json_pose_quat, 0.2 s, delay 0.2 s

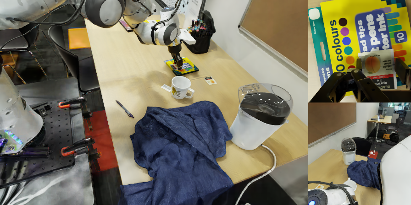R 765 295 29, 33 -3 -94, -9 -100 0, 56. Camera 250 -470 649, 31 61 -73, 93 -37 9
{"arm": {"position": [0.765, 0.295, 0.029], "rotation": [0.006, 0.985, -0.045, 0.169], "gripper": 0.056}}

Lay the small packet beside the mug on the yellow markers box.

{"arm": {"position": [0.767, 0.298, 0.027], "rotation": [0.009, 0.984, -0.043, 0.172], "gripper": 0.070}}
